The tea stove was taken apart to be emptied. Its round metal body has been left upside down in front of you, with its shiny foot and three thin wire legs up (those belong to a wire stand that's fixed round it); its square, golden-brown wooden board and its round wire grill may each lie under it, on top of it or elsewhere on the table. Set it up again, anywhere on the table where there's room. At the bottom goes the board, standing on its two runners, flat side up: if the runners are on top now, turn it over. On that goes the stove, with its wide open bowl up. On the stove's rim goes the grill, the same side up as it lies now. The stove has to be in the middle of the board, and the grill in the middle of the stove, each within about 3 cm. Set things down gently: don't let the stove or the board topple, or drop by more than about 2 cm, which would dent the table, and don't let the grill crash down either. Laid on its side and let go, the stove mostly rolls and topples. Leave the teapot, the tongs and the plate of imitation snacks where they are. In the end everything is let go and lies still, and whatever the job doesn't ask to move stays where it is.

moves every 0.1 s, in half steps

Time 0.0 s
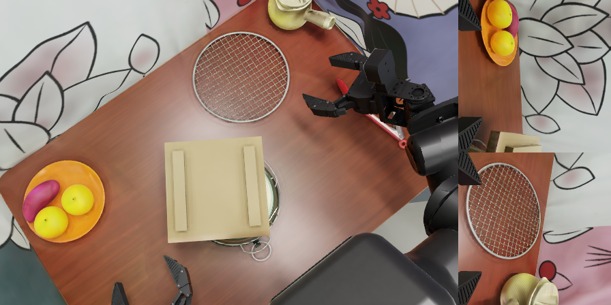C578 R546702338435560546559503581107e620686235 L450703235454526585588497548108e523653115

R497502483505494496460 L506498499499504509460
R494506467509488494460 L512498501497510518460
R493512448513482492460 L517500500495514524460e442490471
R494514439515480489465e571434445 L520498500495518528460e427486465
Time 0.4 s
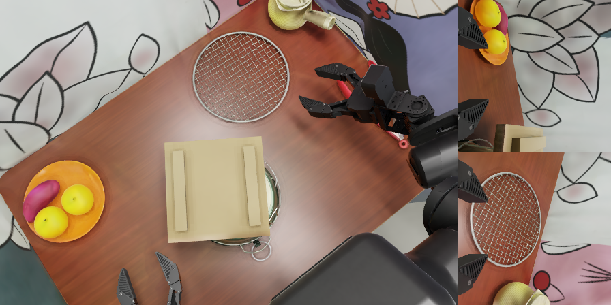C578 R544703331433558545551493586067e626680228 L452702235457521588590511541066e517653113

R493518431515478489482e580420454 L527500500493520530475
R492520428517474487491 L522500496493518530486
R494522427515476486500 L521498498493518530495e456490483
R494522427515476486500 L521496498493518530500e451488482
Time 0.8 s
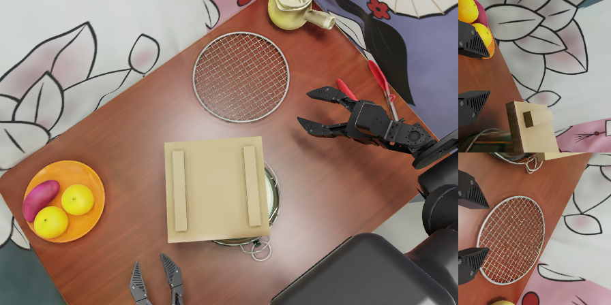C578 R542705320431558542537479590054e638667220 L457701235464517592590531530047e509651109

R489518426517476487500e559414493 L523496499493520530500
R491518427515476489500e558414505 L521498498495518531500
R492520423514474488500 L520498497495518531500
R494520427515476486500 L518498498495518531500
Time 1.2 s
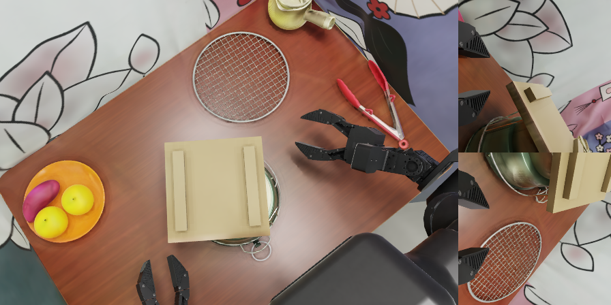C578 R540707305428559538517462591054e648650219 L462700235475514596583555514046e504650108

R491518427514478490500 L518494498494518533500
R491514427511480495500 L520494500495516531500
R494518429502490504500 L520492500499516532500
R495516432495498511500 L520494500501516533500
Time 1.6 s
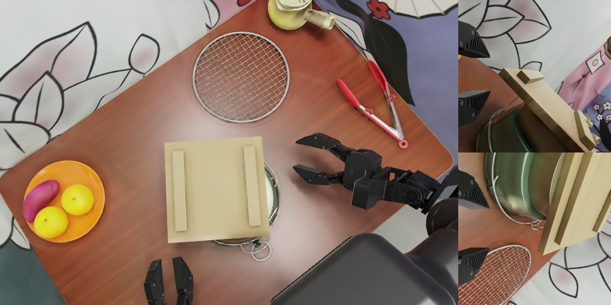C578 R538709291424556534507455589054e651640218 L467699235484511598568573503046e502650107

R497518432487504518500 L520496500503514534500
R498516434484508523500 L520494500504514532500
R501518434483510524500 L518494498505514531500
R498516434483510524500 L518494498506514533500
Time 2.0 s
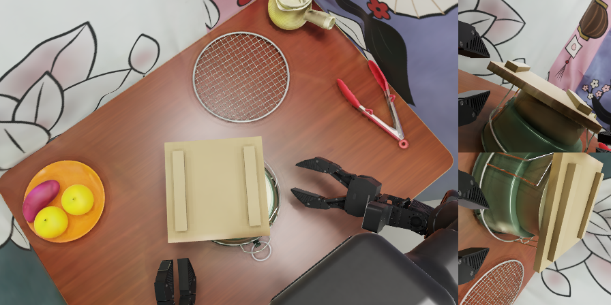C578 R536711278417545533519467592054e650636214 L472698235493505600548588499046e501651108

R498518434481510526500 L520494500506514533500
R497516436483510527500e500508503 L519492501504514532500
R497516436484510526500e500516507 L520492502504514532500
R495514438484506523500 L519492501505514531500
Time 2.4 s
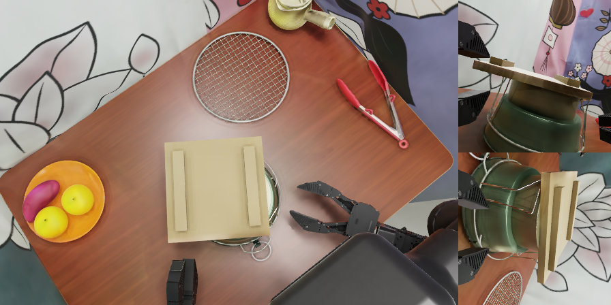C578 R536713265412532535531482593054e649638213 L476697235503502600525597497046e501653108

R498512459490504515500 L512494501504508518500
R498508469492504511500 L509494501504506515500
R495504469492504514500 L512496501503508517500
R497506470492504511500 L510494500503508517500
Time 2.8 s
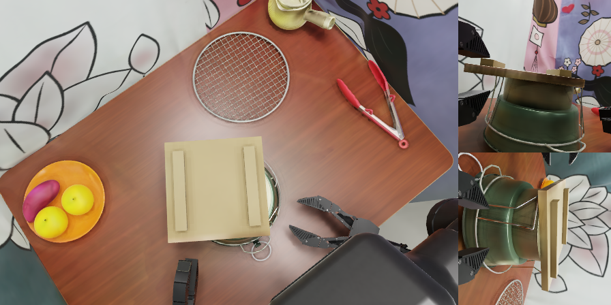C578 R535714258410526535534491594054e648641212 L479697235508501600513599498046e501653109

R498506479493504510500 L510494500502506514500
R499504487495504507500e502512511 L504496501501504508500
R498504489497504505500e504512515 L504498501501502506500
R496502485498500506500 L506498499501504506500
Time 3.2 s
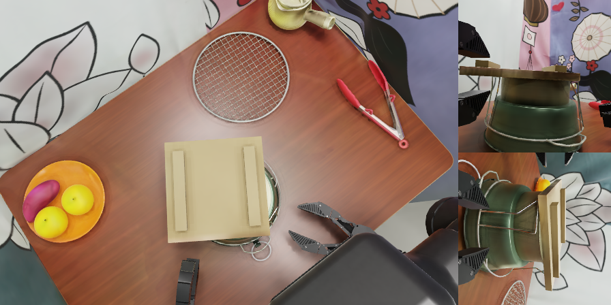C578 R535715255410523537537496593054e647644213 L480696235511500599506600499046e501653109

R496502485498500506500 L506496499503504507500
R499502487497502505500 L506498499501504508500
R499502487497502505500 L504498501501502506500
R498502489497502505500 L504498501501502506500
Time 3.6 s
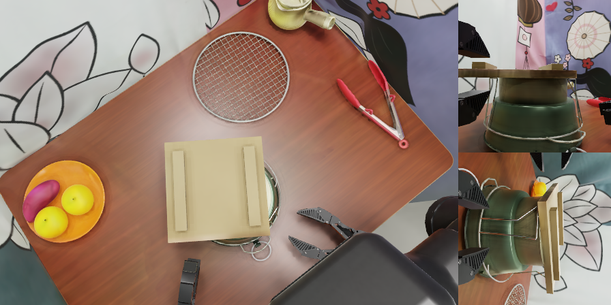C578 R535715252409520537538499593054e647645213 L481696235513500599501600500046e501653109

R499502494
hold
hold
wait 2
R485502504500502500500 L502500514
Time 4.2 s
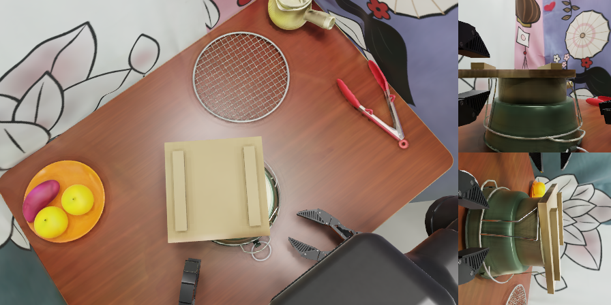C578 R534716252410520538538500592054e646646212 L481696235514500599500600500046e501654109

R471502506500504500500 L503500530
R463502510502506501500 L506496543
R463502510 L508496547
R475502507e501520516 L507496532
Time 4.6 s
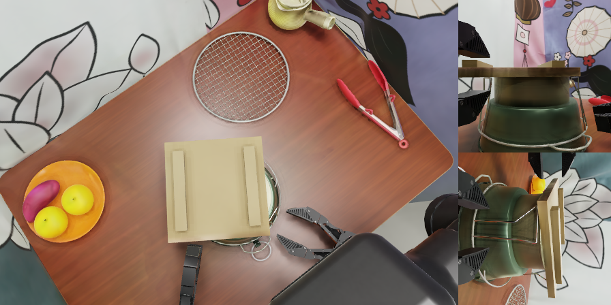C578 R528717254411520541542500591054e643650210 L482696243514500599500600500046e500659112

R480500508e507518525 L506496526
R479502505 L505500528
R481500506 L504496525
R487500505 L503498520
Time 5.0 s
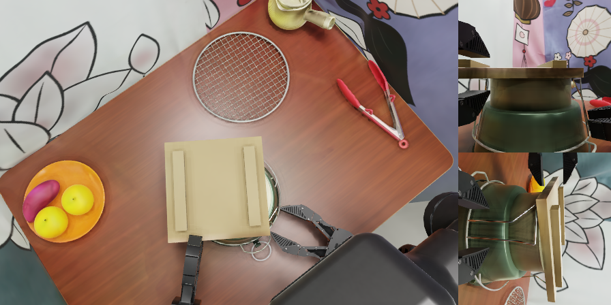C578 R525717255411519541541500591054e643653213 L483696247514500599500600500046e499663114

R488500503e502512514 L503498517
R489502505e504512518 L503500517
R490500503 L502500514
R494500501 L503500512
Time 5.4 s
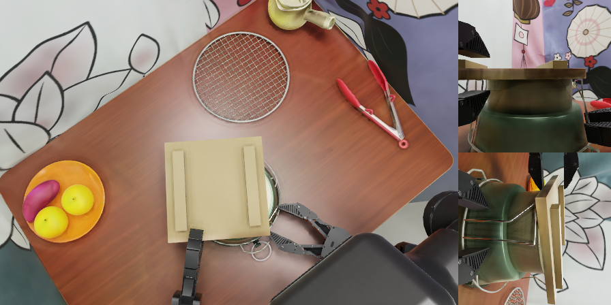C578 R523718256411519541541500591054e643655215 L483695250514500599500600500046e498666115

L502500511
L501500513
L500500507
Re505502511
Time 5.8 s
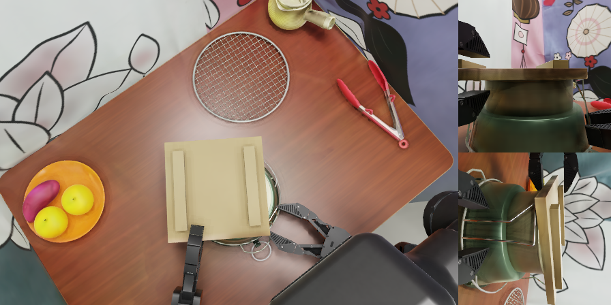C578 R523718256411519541541500591054e643655215 L484695252514500599500600500046e498667116

Re505502511
hold
R500498500500502500460 L500502500500500500460
R500498500500502500460 L500502500500500500460
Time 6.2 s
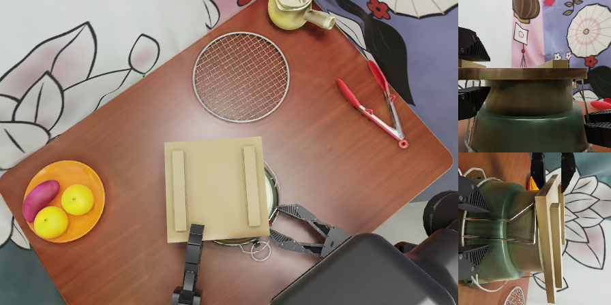C578 R523718256411519541542500591038e644655216 L483695252514500599500600500026e498667116

R500500497500500500460 L500500500500500500465
R498500499500500500470 L500500500500500500484
R498500499500500500470 L500500500500500500486
R498500499500500500470 L500500500500500500486
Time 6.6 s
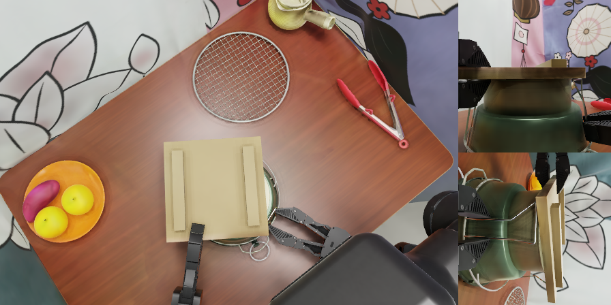C578 R523718256411519541542500591029e643655216 L483696252514500599500600500015e498667116

L500500500500500500486
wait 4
L502486501
L502470501
L500458500
L500452500
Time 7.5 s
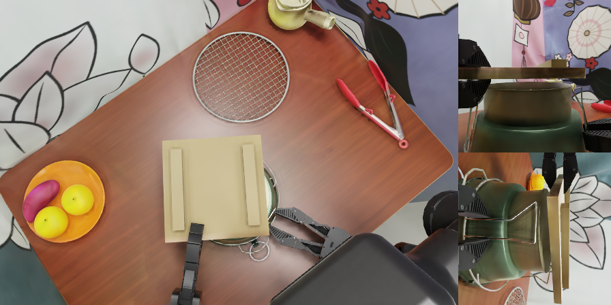C578 R523718256411519541542500591029e643655216 L483691252514501599500600499015e498666115

L502470501
L502486501
L502492501
L502492501
L502492501
L502492501
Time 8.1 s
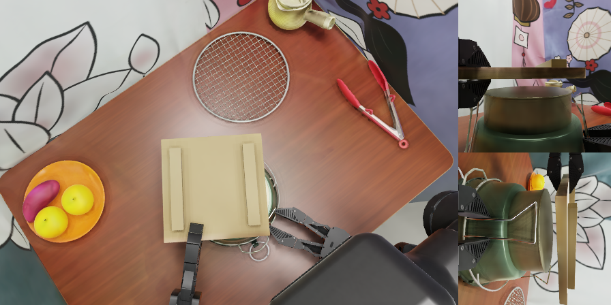C578 R523717256411519541542500591029e643655216 L483689252514501599500600499015e498665115

L502492501
L500494500
hold
hold
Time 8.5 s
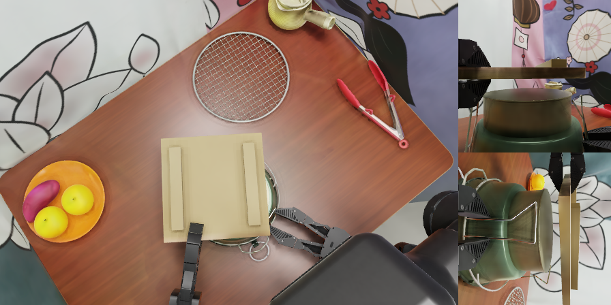C578 R523717256411519541542500591029e643655216 L483688252514500599500600500015e498665114

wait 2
L488494499501498491490
L476488500502496480490
L461488499500492473490
L452484498501490468490
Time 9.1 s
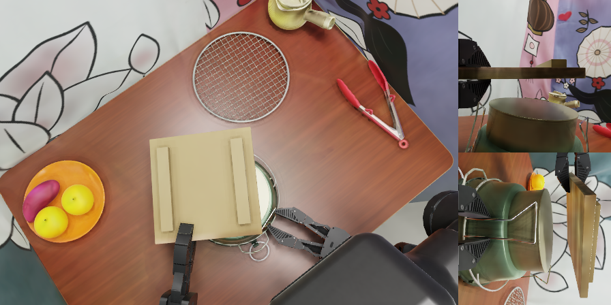C578 R523717256411519541542500591029e643655216 L478684252509496599517598502015e495665114

L450482498503490465490
L450484498501492464490
Re505502511 L451484499500492466490
Re505502511 L451482499502492467490
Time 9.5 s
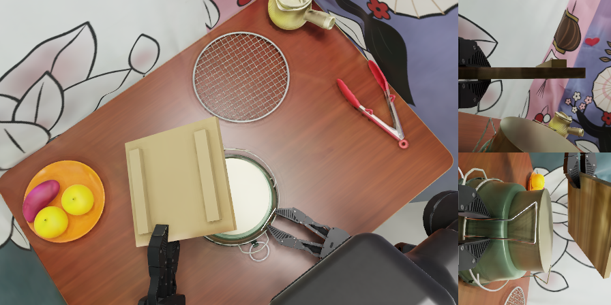C578 R523718256411519541542500591029e644654216 L467679252501492600543590506015e492664114

R500480500 L452480498502492467490
R502462501 L452482498502492467490
R500438510501496506490 L455482497502492467490
R496424522500496510490 L457482499501492464490
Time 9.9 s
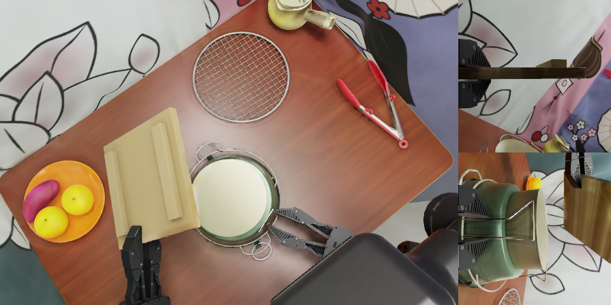C578 R523711256410520539540500592029e647651218 L456675251492491599565575512015e490664113

R492422539502492518490 L460480498502492467490
R489426549501488526490 L464480499503494472490
R490442545505490521490 L476486500501496481490
R487438549505490523490 L484490501501498481490
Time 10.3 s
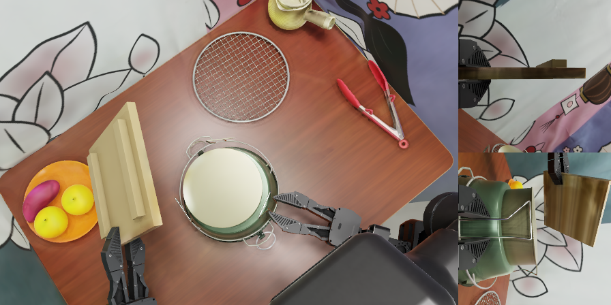C578 R522701263406510532532505595029e650652227 L449671251485492599579560517015e489663113

R486434554505486528490 L488490499500498476490
R488436555506490526490 L491494499500500480490
R489440553504488525490 L501498498500502480490
R489436556503486527490 L510502497499504474490
